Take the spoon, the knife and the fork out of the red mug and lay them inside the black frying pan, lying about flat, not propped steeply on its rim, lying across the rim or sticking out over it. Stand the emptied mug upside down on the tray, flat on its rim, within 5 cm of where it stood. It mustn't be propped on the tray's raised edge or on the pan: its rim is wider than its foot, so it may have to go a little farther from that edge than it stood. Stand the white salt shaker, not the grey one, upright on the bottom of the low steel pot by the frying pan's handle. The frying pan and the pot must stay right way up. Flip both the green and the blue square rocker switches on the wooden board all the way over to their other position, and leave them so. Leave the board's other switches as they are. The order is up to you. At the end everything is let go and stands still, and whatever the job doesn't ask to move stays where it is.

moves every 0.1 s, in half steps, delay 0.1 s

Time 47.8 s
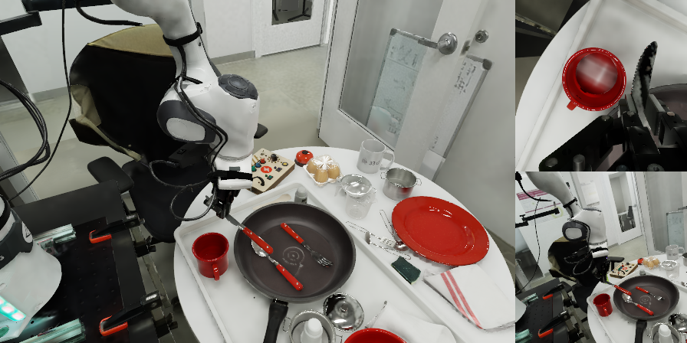C539 R482648387487599506557502582016e437485369

R688606531470540465490
R668606530472536468490
R651606527475530471490
R607612522482520478490
R572618517486510486490
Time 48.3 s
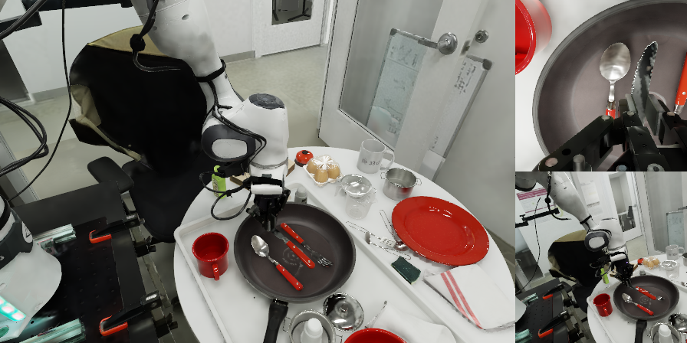C539 R510664391505600493576501565016e441508385

R544604514492504491490
R531588512494502494490
R522566515
R518550519
R515532519
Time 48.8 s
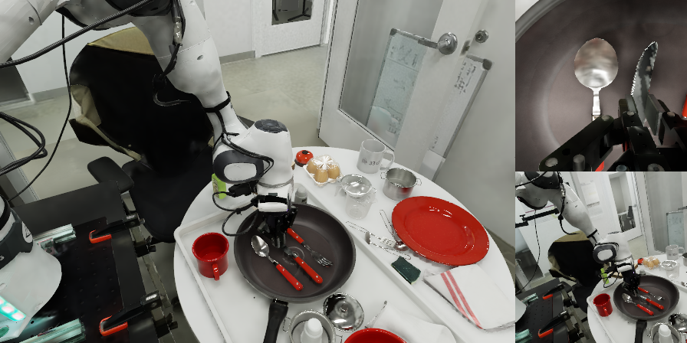C539 R515680390509599487577501563016e444525391

R512520519
R511512517
R508510517
R507508513
R504508507
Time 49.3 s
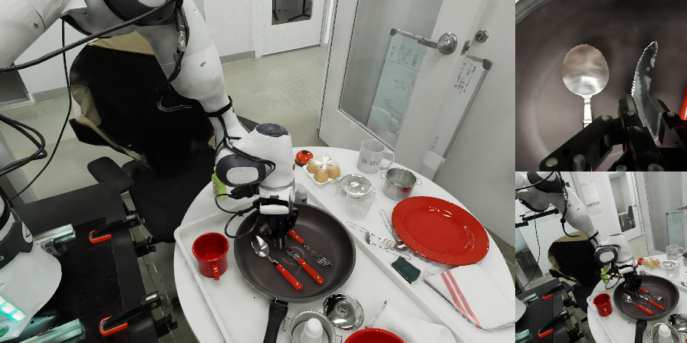C539 R517682392510599488578500563016e444528391

R501506501
R499504499
hold
hold
hold
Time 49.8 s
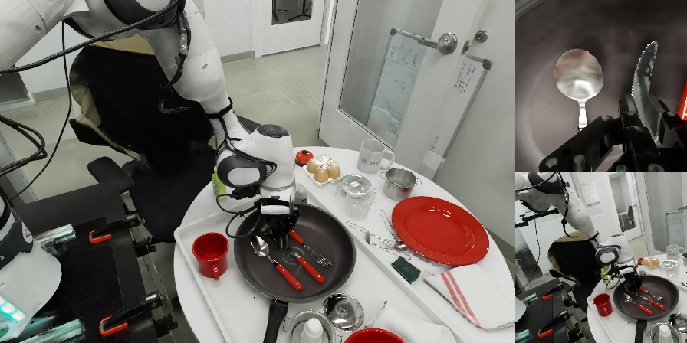C539 R517683393510599488578500563016e445529391

hold
R499498499500500500517
R497498500500500500517
R497498500500500500517
R499498499500500500510
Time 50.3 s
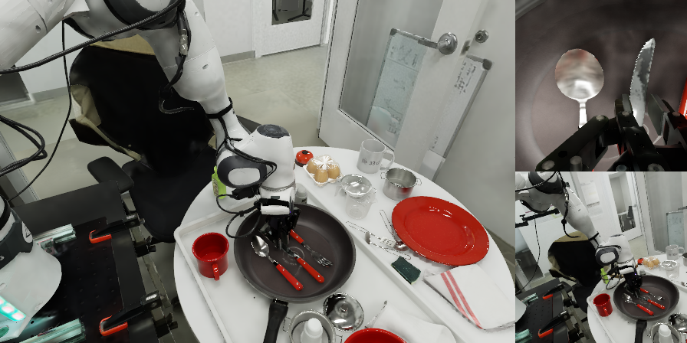C539 R517683393510599488578500563028e445529391

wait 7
R499470499
R499442499
R483418486511504500500
R465400472521506502500
R439414454535510505500
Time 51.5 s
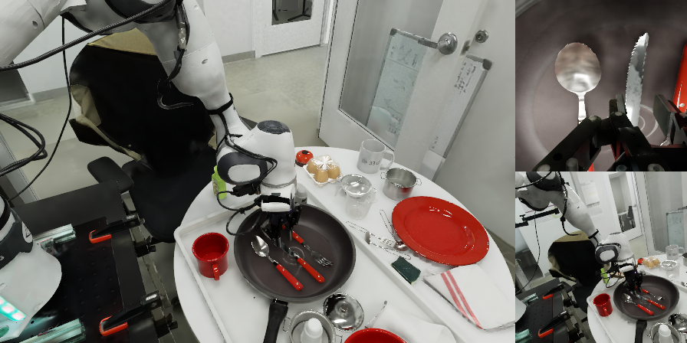C539 R517679392511599490579498562033e447525388

R436426451538510508500
R433446442538508508500
R445446445537508506500
R457452458528506503500
R447466451528506509500
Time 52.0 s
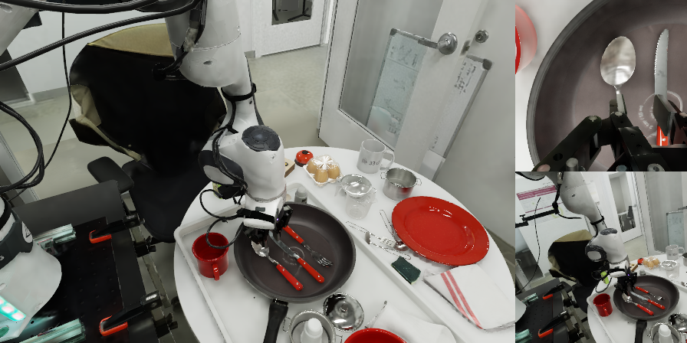C539 R508671385508599511583488554033e462510362

R442468451528506512500
R407470429542510521500
R386474407552516531500
R368482391560520539500e478510205
R368490394560522545500e461500263
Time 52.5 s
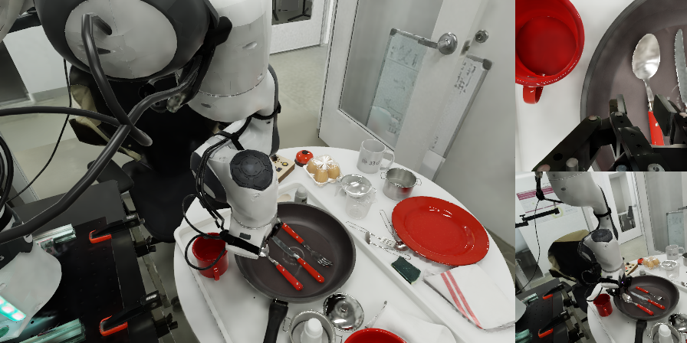C539 R497665374500595532588485544033e472507324

R375494407557522548500
R404496440543516539500
R429496466528510532500
R455496491514502520500
R473494504505498514500
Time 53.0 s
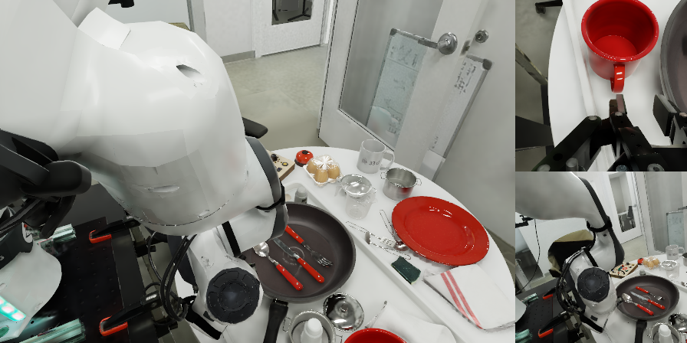C539 R480665357485578561596496529033e465508292

R486494505500498508500
R489494503498498507500
R490496498497498506500
R492496497498500507500
R493498496497500506500
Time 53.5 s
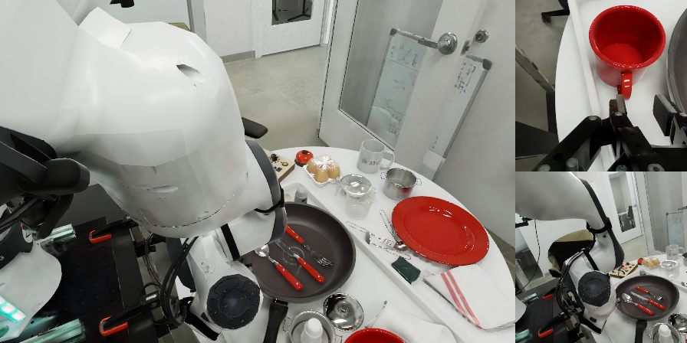C539 R478664358483576562596498529033e465508292

R496498496
R497498497
hold
hold
R496502499
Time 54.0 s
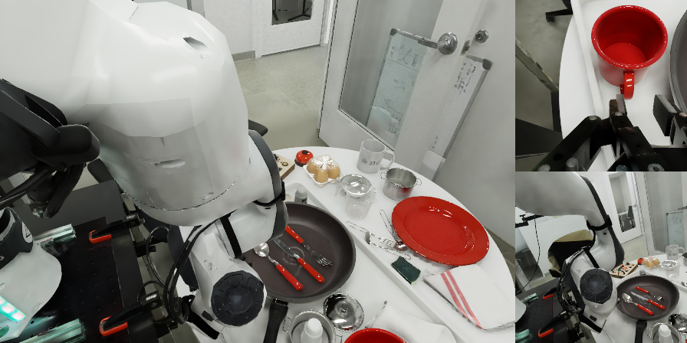C539 R478664358481577561596500529033e466506295

R497502500
hold
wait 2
R496516513
R492532524
R491544534
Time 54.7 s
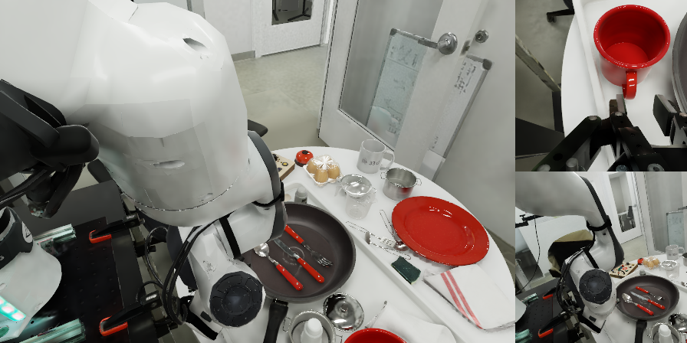C539 R477664358481577561596501529033e466507295

R492556541
R499554540
R506552535
R511544529
R512538524
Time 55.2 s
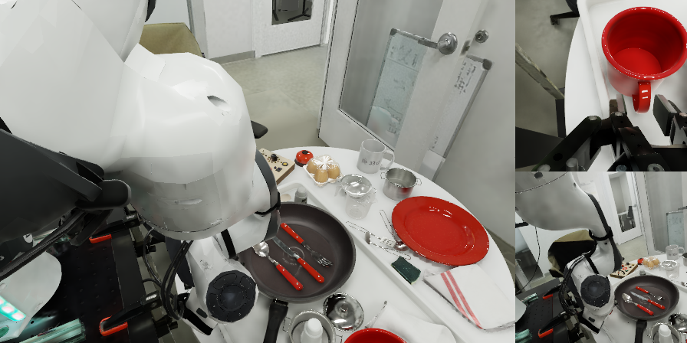C539 R473669362479576561595502530033e469513294

R514534523
R512532521
R512528519
R514524514
R514520512
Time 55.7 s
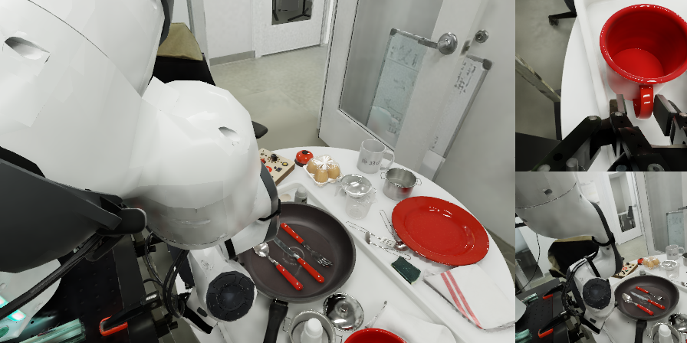C539 R473672364479576562595502530033e470517294

R514518512
R514516512
R513516510
R510514510
R507512507
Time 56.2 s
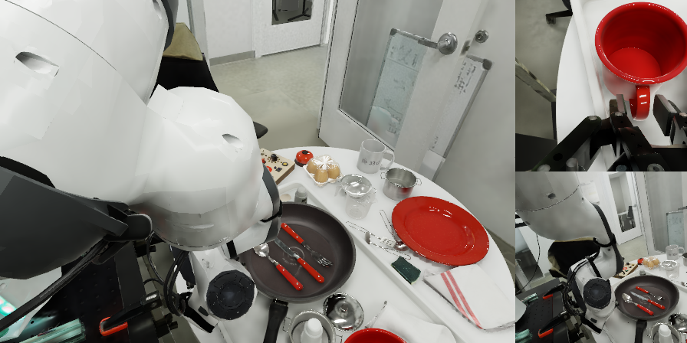C539 R474673365480576562596501529033e470518294

R504508504
R503504500
hold
R500496497
R500496497
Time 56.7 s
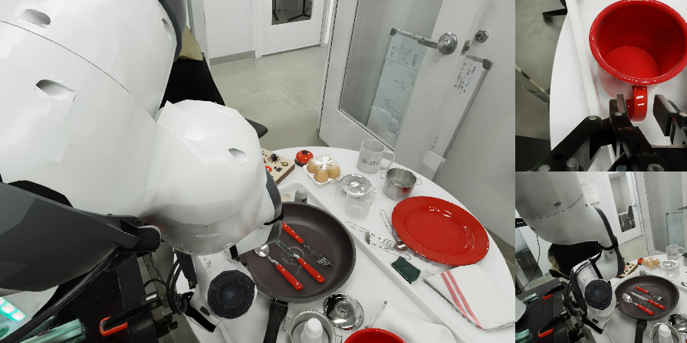C539 R475675366481577562596500529033e471521294

R499496499
R499496499
R499496499
R499496499
R499496499
R499496499
R499496499500500500466
R499496499500500500466
R499496499500500500469
R499496499500500500479
R499496499500500500487
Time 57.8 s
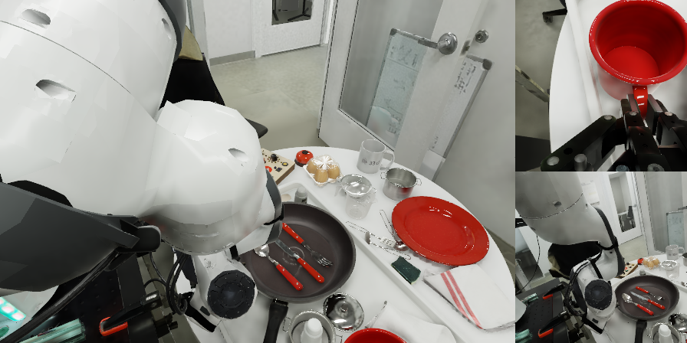C539 R475675366481577562596500529013e471521294

R499496499500500500487
R499496499500500500487
R499496499
R497496500
R497496500
hold
R498484513
R498472524
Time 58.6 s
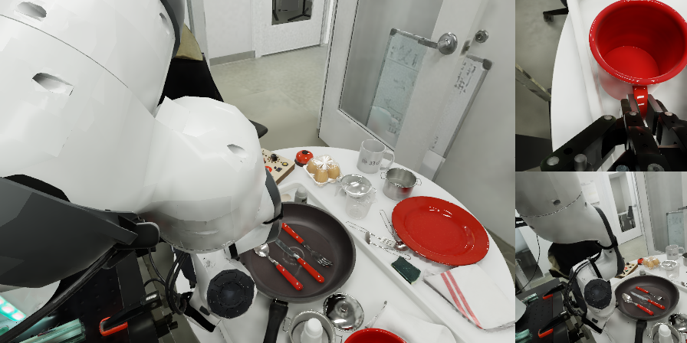C539 R474674366481577561596500529013e471520294

R505464534507478485490
R512462538513454471490
R521462536521428452490
R523464533527410441490
R522466534532400436490
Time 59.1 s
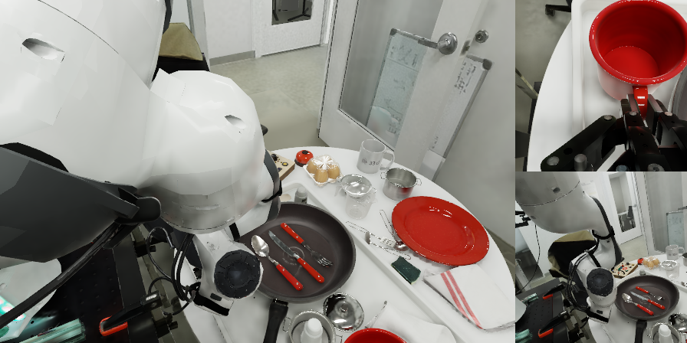C539 R477668372480576562585482549013e470517295

R518468536535394433490
R515472538537394431490
R513474540541394430490
R509478541544396430490
R508480540547396430490
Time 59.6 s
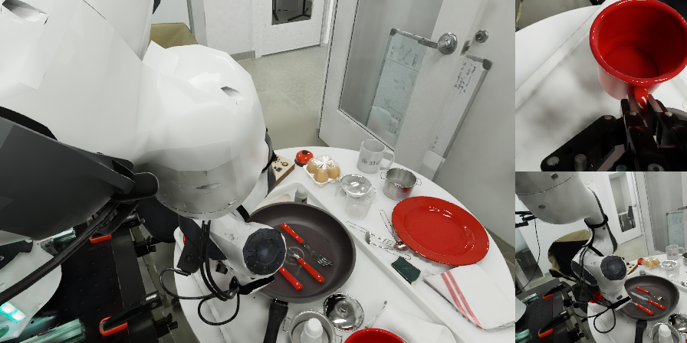C539 R479662379471573562523443579013e470514295

R502484537549398430490
R496490537552400430490
R492496535555402430490
R487500535558402430490
R484506529559406432490
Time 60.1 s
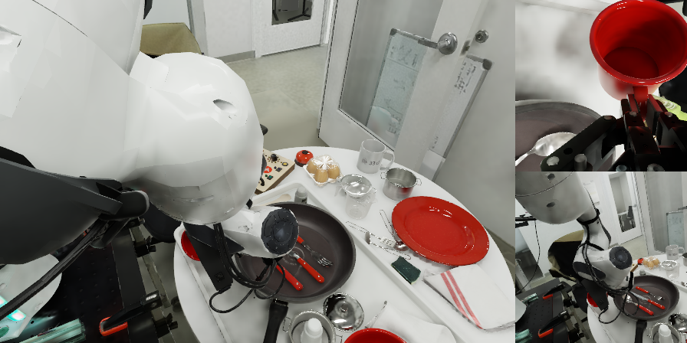C539 R477657384463571560448430549013e469515292

R484510527561408433490
R485514522558420442490
R490516518552430450490
R495522515540450464490e501560472
R503526514529466475490e503554483
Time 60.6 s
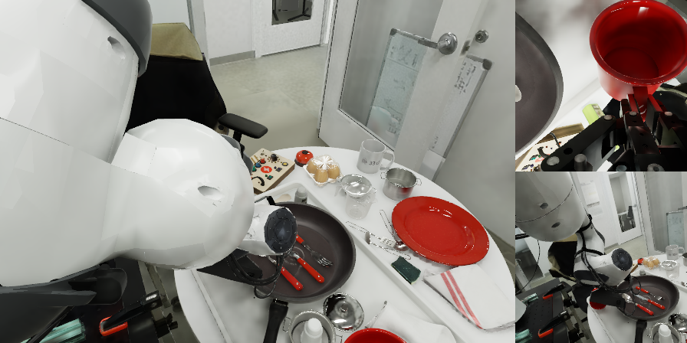C539 R471657387456567560413451491013e467522285

R508534511517480486490
R508540509510488490490
R508538506507492496490
R508534503503494497490
R507530502
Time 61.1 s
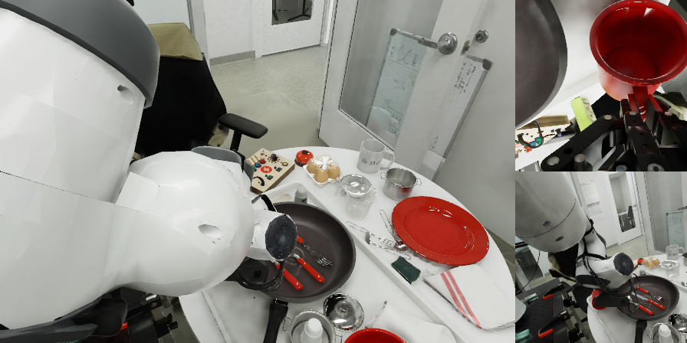C539 R471659388456565562411460478013e467527283

R507528502
R506526500
R506526500
R504524501
R503518503
